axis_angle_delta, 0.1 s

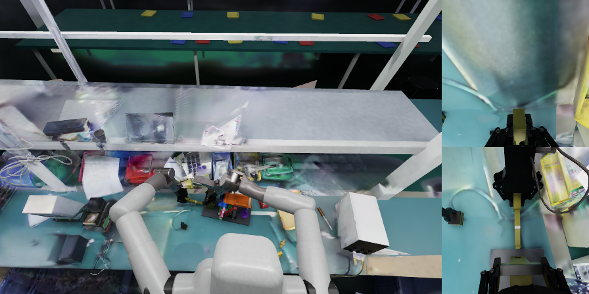R 456 140 128, 10 49 -87, 98 -19 0, 56. L 481 262 41, -6 -32 -95, 98 -19 0, 16. Camera -52 57 1192, 63 0 -77, 2 -100 1

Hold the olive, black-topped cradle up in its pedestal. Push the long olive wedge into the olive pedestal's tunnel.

right position: 0.1 0.0 0.6; rotation: 0.81 0.34 -0.48 0.5; gripper: 1.5
left position: 0.0 -0.7 0.1; rotation: -0.98 -0.16 -0.09 0.3; gripper: 0.0
